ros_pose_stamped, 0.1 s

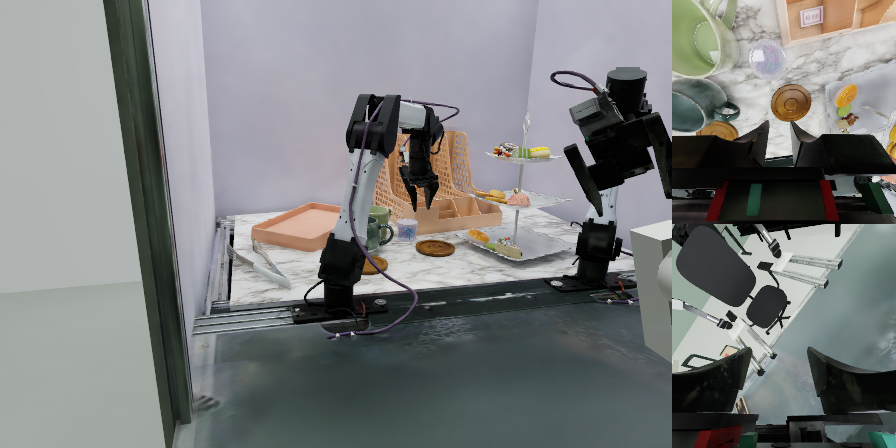R -282 -91 297, -76 56 -34, 65 61 -45, 88. L 320 1 129, 33 -12 -94, -5 -99 11, 32. Camera -875 492 478, 93 -19 -30, -20 -98 0
right_pose: {position: {x: -0.2824, y: -0.0907, z: 0.2974}, orientation: {x: -0.441, y: -0.688, z: -0.039, w: 0.575}}
right_gripper: {position: 0.0882}
left_pose: {position: {x: 0.3205, y: 0.0012, z: 0.1288}, orientation: {x: 0.984, y: -0.015, z: 0.167, w: 0.059}}
left_gripper: {position: 0.0324}

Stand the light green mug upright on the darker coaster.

right_pose: {position: {x: -0.2824, y: -0.0907, z: 0.2974}, orientation: {x: -0.441, y: -0.689, z: -0.039, w: 0.575}}
left_pose: {position: {x: 0.3625, y: 0.0486, z: 0.1806}, orientation: {x: 0.956, y: -0.166, z: 0.230, w: 0.077}}
left_gripper: {position: 0.0333}
